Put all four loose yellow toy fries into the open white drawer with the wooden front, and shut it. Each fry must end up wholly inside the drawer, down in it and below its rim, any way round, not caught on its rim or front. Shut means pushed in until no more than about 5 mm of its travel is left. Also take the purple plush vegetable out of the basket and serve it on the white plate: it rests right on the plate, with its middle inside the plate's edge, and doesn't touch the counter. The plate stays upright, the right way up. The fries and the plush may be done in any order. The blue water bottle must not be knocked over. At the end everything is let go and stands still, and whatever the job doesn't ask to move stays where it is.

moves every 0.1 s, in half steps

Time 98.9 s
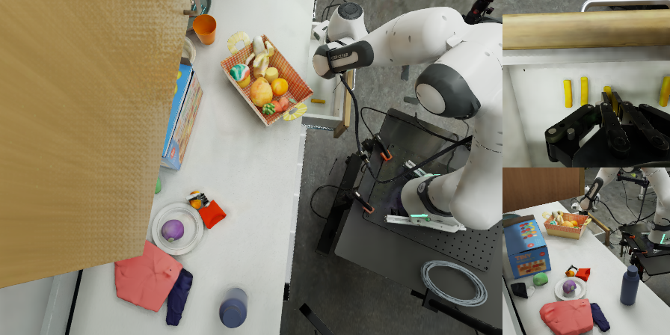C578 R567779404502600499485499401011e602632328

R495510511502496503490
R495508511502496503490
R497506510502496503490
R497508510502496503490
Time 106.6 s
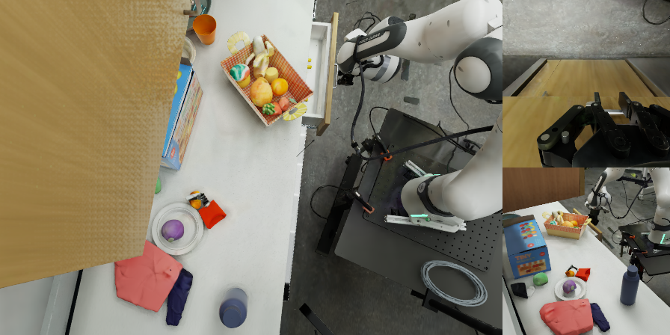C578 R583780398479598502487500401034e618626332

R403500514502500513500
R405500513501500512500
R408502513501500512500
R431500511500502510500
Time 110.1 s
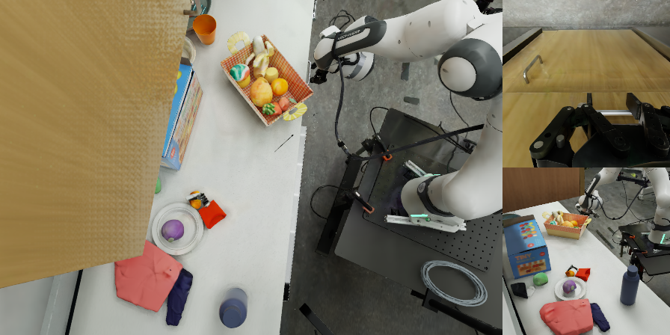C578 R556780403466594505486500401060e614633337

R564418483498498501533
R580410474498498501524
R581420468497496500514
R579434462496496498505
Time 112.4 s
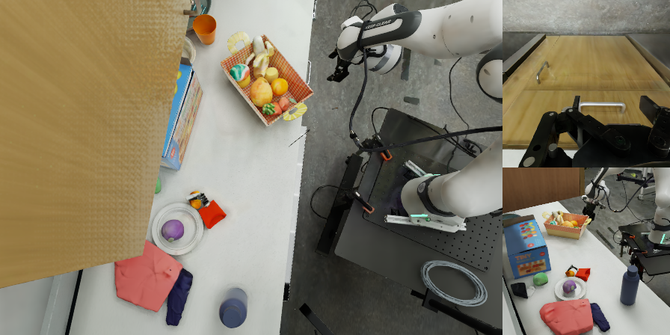C578 R569765400466594504487500401088e623620327

R498504504
R498504504
R497504502
R495504504
R495502504
R497500502
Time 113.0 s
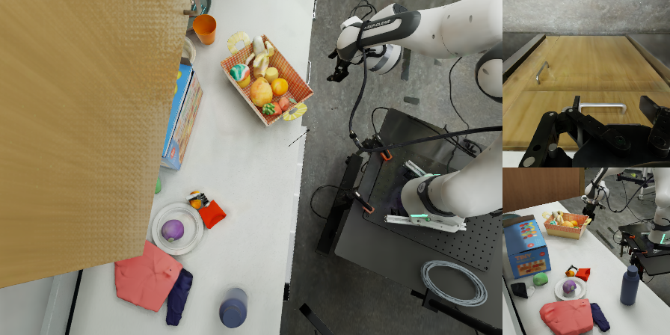C578 R569766400466594504487499401088e623621328

hold
hold
hold
hold
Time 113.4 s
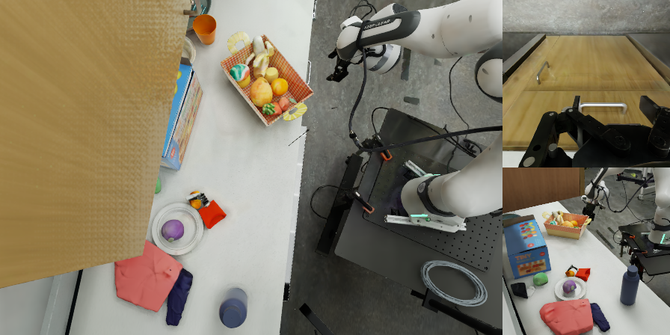C578 R569766400466594504487499401088e623621328

done
